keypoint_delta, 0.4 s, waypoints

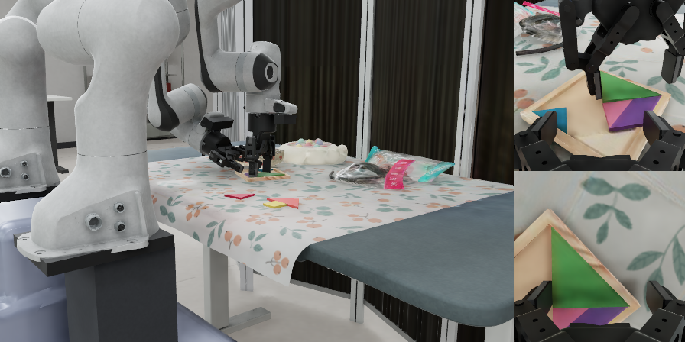R 8 261 1332, -4 100 -7, -41 -8 -91, 82. L -20 258 1404, 74 37 -57, -61 0 -79, 77. Camera 280, 0 19 98, 100 0 0

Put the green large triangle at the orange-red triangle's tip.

R496490496497500493504499500 L498510501496505500498505498
